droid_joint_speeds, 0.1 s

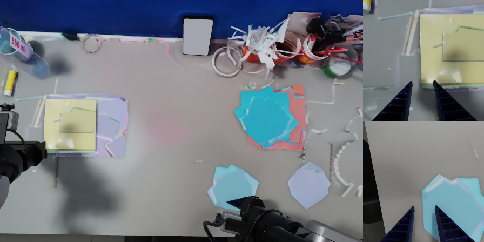R joints -2 -71 56 -136 -31 43 -102, 120 -145 36, 10 48 -87, 98 -22 -1, 35. L joints 10 38 8 -119 36 81 79, 290 376 60, 34 1 -94, 3 -100 0, 37. Camera 286 13 852, 9 -3 -100, 2 -100 3

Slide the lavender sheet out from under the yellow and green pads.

[-0.06, -0.01, -0.06, -0.15, -0.04, 0.10, 0.04, 0.65, 0.00, 0.00, 0.00, 0.00, 0.00, 0.00, 0.00, 0.65]
